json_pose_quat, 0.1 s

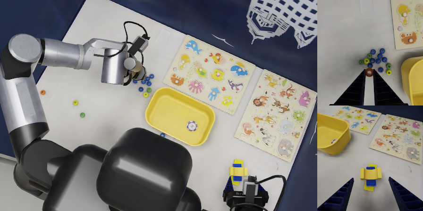R 217 -292 103, 72 29 -63, 38 -93 1, 76. L 425 195 104, 34 -5 -94, -16 -99 -1, 18. Camera 36 -67 1397, 23 10 -97, 40 -92 0
{"right": {"position": [0.217, -0.292, 0.103], "rotation": [0.080, -0.885, -0.174, -0.424], "gripper": 0.076}, "left": {"position": [0.425, 0.195, 0.104], "rotation": [0.011, 0.981, -0.080, 0.175], "gripper": 0.018}}

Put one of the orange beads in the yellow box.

{"right": {"position": [0.215, -0.292, 0.107], "rotation": [0.081, -0.886, -0.172, -0.423]}, "left": {"position": [0.422, 0.173, 0.107], "rotation": [0.014, 0.982, -0.082, 0.172], "gripper": 0.002}}
